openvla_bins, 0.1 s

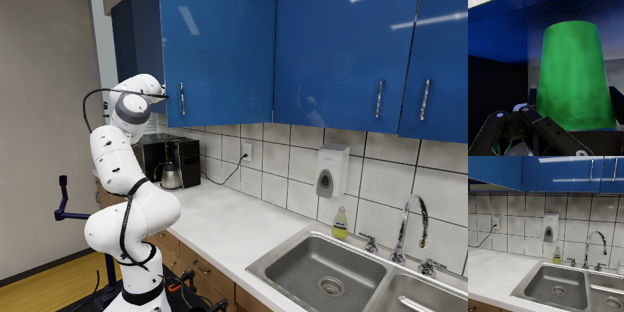R 23 -348 1222, 87 36 34, -27 -21 94, 74. Camera 675, 0 -97 -23

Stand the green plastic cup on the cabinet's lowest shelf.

133 129 130 128 128 128 101
